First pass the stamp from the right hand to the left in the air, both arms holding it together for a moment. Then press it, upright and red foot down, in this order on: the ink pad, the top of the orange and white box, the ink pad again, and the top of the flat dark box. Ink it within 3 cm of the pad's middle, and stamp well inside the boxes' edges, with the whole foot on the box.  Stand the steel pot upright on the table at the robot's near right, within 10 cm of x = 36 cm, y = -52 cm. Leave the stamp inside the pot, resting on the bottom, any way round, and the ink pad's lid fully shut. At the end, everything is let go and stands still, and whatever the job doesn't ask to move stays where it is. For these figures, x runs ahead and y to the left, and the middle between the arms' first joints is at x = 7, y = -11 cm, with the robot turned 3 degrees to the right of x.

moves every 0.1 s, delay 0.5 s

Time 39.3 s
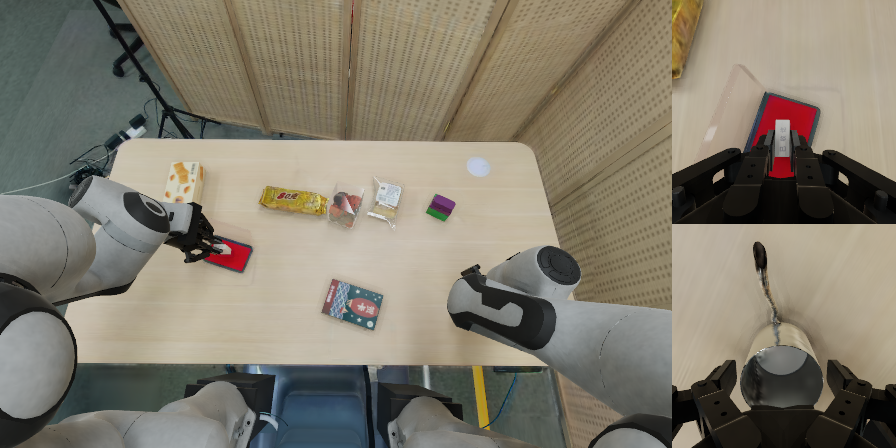C568 R590707281500600500546500411085e563554218 L425699314542591499498500400013e426556240

R503464498 L533498487
R509467498 L534498487
R513469499 L533498487
R520473499 L532498487
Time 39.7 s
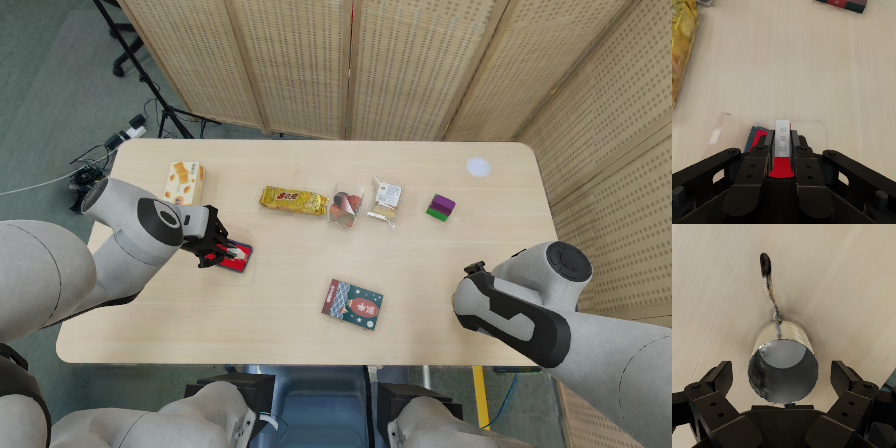C568 R590698282500600500546500411085e561553207 L438696309542591498497499400013e427554231

R525476498 L532498487
R531481497 L533498487
R532484498 L533498487
R532486499 L533498487
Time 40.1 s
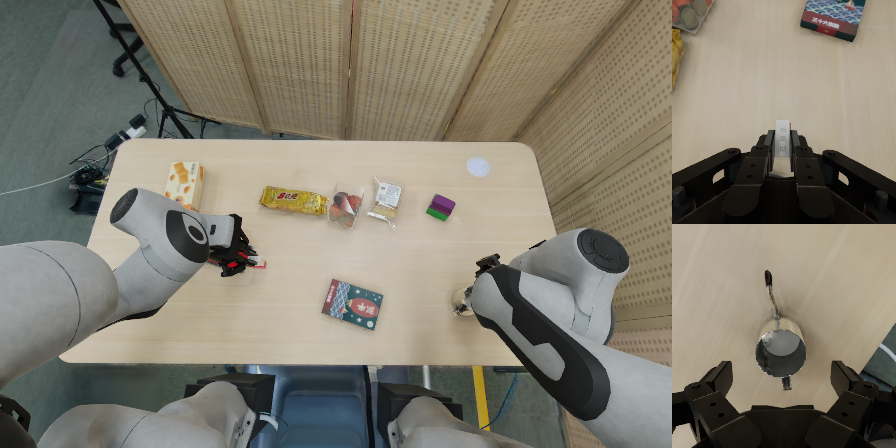C568 R593684282500600500546500411085e558554193 L452696303542591498497499400013e429553226

R533487499 L532498487
R534487499 L532498487
R534487498 L532498488
R533487498 L532498487
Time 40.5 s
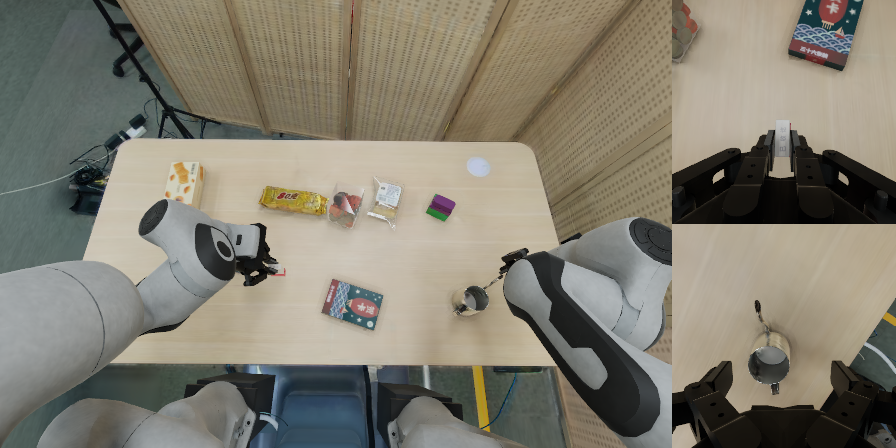C568 R604676281500600501546501411085e557555189 L465695298542591498497499400013e431553222

R533487499 L532498487
R533487499 L532499487
R533487500 L533499488
R532487499 L532499489
